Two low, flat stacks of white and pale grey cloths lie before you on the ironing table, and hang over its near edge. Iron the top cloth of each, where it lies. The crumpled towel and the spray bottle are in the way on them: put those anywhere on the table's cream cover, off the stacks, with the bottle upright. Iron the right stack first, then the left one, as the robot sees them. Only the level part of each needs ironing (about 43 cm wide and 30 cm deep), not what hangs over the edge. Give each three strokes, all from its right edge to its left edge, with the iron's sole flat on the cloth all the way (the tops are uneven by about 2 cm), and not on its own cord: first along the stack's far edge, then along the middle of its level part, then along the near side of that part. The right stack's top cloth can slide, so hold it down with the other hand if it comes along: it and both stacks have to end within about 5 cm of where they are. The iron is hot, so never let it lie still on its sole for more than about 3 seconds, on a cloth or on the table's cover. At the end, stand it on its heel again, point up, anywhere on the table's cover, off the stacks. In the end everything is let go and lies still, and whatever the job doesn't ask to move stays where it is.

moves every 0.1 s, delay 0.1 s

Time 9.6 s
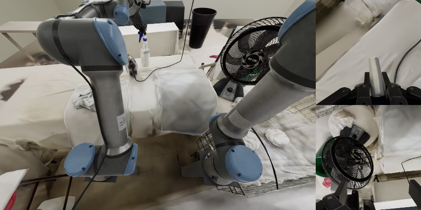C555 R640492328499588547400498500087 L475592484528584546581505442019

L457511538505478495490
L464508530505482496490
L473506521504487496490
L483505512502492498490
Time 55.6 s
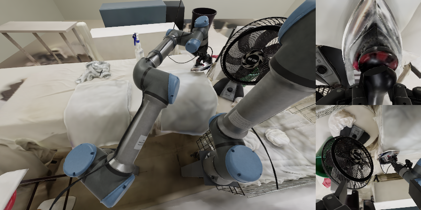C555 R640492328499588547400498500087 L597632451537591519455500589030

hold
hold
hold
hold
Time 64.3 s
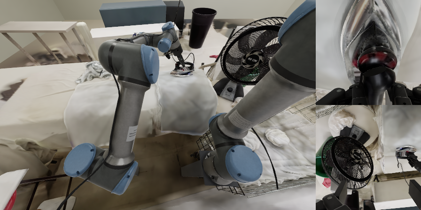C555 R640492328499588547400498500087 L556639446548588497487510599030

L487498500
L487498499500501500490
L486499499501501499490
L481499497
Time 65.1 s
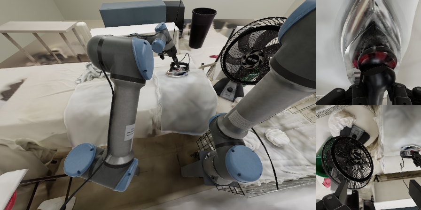C555 R640492328499588547400498500087 L546639445549587498490508599030

L481500498501501500490
L486500499
L487500499
L486499499
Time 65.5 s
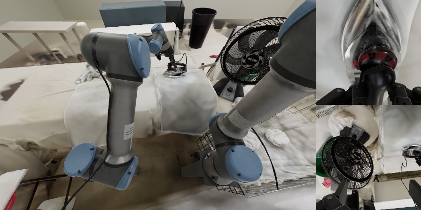C555 R640492328499588547400498500087 L541639444549587498492507599030

L481500498
L481500498501500500490
L482500498
L482499499
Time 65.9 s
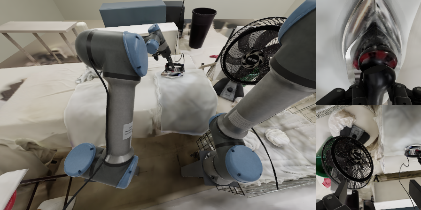C555 R640492328499588547400498500087 L535640443549587498492507599030

L482499499
L482499499
L487499499
L487499499
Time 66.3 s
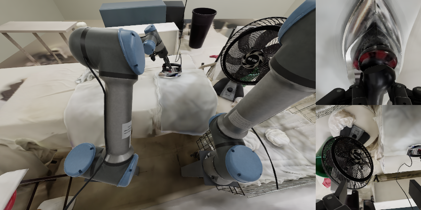C555 R640492328499588547400498500087 L529640443548587498492506599030

L486499499
L482499499
L482499499
L482499499
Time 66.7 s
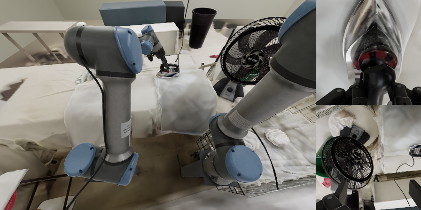C555 R640492328499588547400498500087 L524641442548587499492506599031

L482499498500500501490
L482499499
L482499498
L487499499
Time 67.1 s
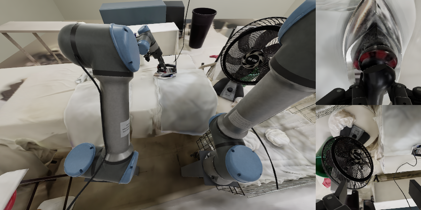C555 R640492328499588547400498500087 L518641442548588498492506599031

L487499499500500501490
L486499499
L481500498
L481500498499499501490
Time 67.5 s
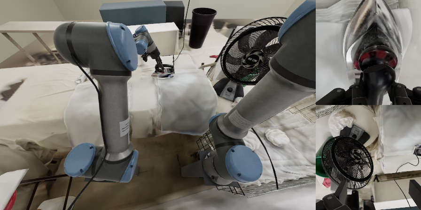C555 R640492328499588547400498500087 L514641441547588498492506599031

L482500498
L482499499
L482500498500500501490
L482500499
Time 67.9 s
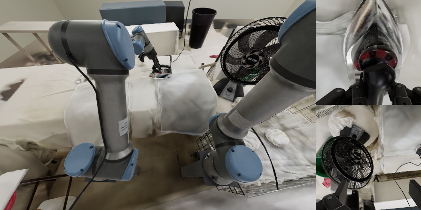C555 R640492328499588547400498500087 L508642441546589498491507599031

L487499499
L486499499
L485499498500500501490
L482500498
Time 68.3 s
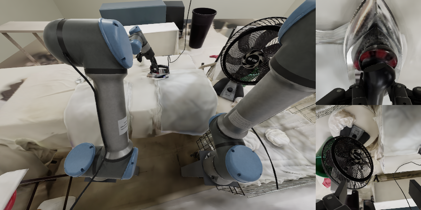C555 R640492328499588547400498500087 L503642440546589498491507599031

L482500498
L482500498
L482499498500500501490
L482499498
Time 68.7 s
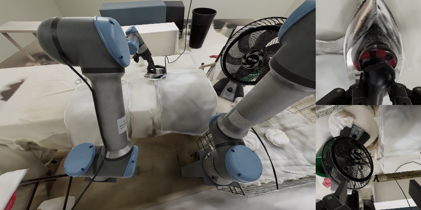C555 R640492328499588547400498500087 L497643440545589498491507599031

L482500498
L487500499
L488491499499500505490
L487483499499500509490
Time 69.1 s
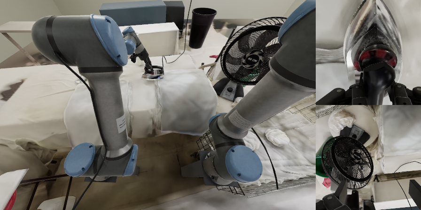C555 R640492328499588547400498500087 L492643439544590498491507599030

L494470497501500513490
L506464496503500513490
L527458490504501514490
L538457486504501514490
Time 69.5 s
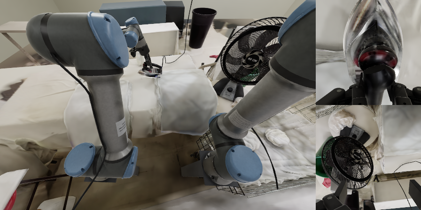C555 R640492328499588547400498500087 L491634438530595499491504599030

L548457481504501513490
L547456481505501513490
L530471488503500509490
L512485495502500504490
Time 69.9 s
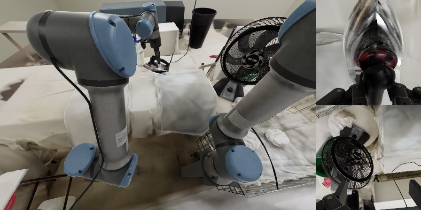C555 R640492328499588547400498500087 L507619432514599503492498600030

L498498501
hold
L499498501
L499498500
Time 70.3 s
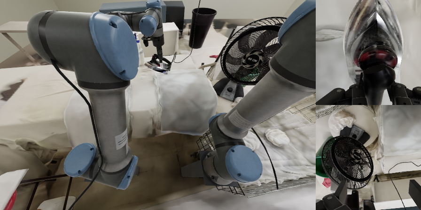C555 R640492328499588547400498500087 L508618431512599504492497600030

L499498500
hold
hold
hold
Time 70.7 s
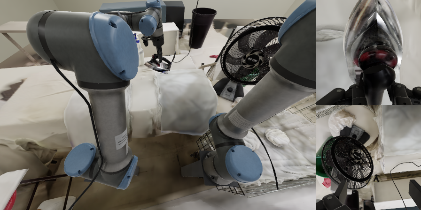C555 R640492328499588547400498500087 L508617431512599504492497600030

hold
hold
hold
hold
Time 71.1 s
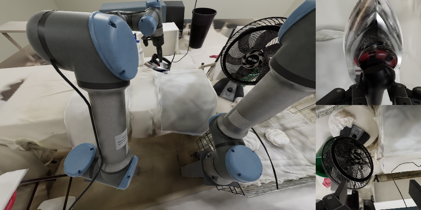C555 R640492328499588547400498500087 L508617431512599504492497600030

hold
hold
hold
hold
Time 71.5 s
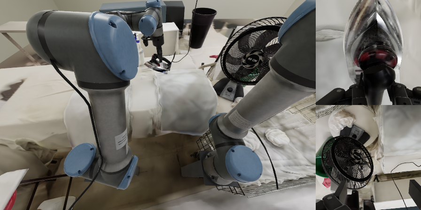C555 R640492328499588547400498500087 L508617431512599504492497600030

hold
hold
hold
hold
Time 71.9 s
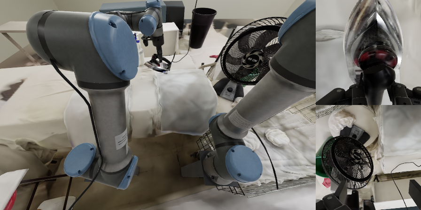C555 R640492328499588547400498500087 L508617431512599504492497600030

hold
L504500502
L517501507
L537502514500500498490
L559505518500500497490
L576507519499499495490
